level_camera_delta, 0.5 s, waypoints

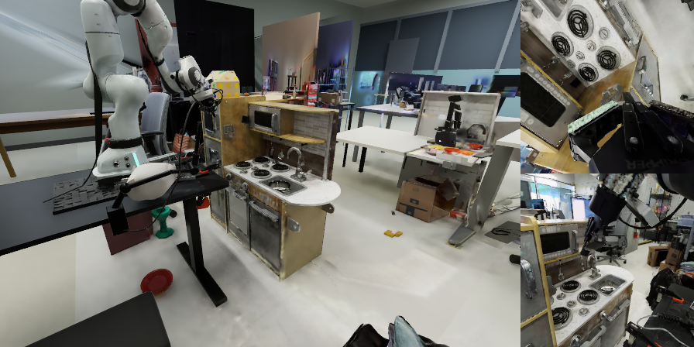R -275 218 1450, 31 89 35, -95 32 2, 0. Camera 590, 0 38 93, 100 0 0

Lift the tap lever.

R633539452503560524499
